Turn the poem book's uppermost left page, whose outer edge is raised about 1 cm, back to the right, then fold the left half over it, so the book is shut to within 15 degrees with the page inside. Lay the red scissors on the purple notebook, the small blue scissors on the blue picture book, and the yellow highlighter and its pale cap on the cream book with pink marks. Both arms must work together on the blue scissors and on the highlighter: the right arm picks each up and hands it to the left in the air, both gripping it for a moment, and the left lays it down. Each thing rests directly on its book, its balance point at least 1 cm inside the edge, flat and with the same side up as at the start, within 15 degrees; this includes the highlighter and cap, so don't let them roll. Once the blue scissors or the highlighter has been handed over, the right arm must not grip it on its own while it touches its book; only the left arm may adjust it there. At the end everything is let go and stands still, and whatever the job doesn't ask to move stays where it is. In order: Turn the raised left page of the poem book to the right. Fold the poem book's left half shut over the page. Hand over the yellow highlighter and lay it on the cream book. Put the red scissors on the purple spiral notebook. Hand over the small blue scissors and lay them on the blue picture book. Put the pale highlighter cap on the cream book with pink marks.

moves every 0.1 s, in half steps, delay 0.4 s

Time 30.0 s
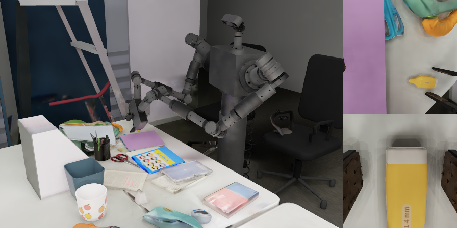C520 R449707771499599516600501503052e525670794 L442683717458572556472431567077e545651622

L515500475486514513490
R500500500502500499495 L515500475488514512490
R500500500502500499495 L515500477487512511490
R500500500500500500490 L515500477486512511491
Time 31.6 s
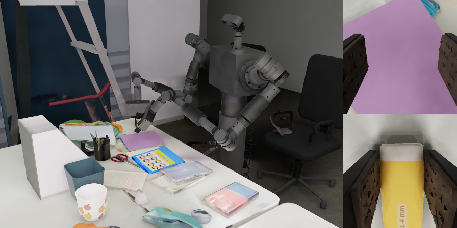C520 R450708771499599515600501504026e525670794 L455681699451574546526462589046e553651600

R501480497 L516498479488514512500
R500488500 L509498487492508506500
R500490500 L506496488494506505500
R501486497 L509494487493508508500
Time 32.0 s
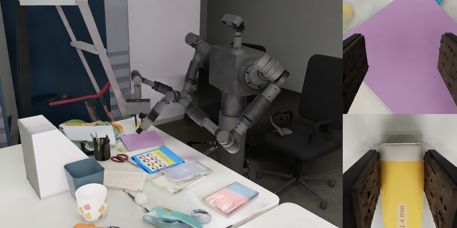C520 R450705770499599515600500503027e524670793 L458681694448573544538474589046e555650594

R499486498 L508494485495506507500
R499486498 L508492485492508506500
R501482497 L512488483491510509500
R501480497 L511484481491510509500
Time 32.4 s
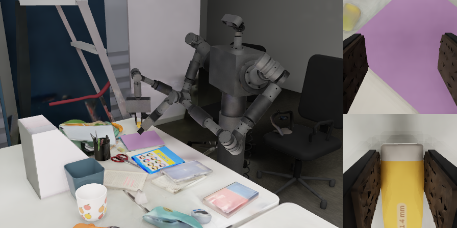C520 R450702770499599515600500503027e522670793 L460680691446573543546482587046e556649590

R499480498 L511484481491510509500
R499480498 L511484481489508510500
R501480497 L513484480489508510500
R499488498 L508490489494506505500
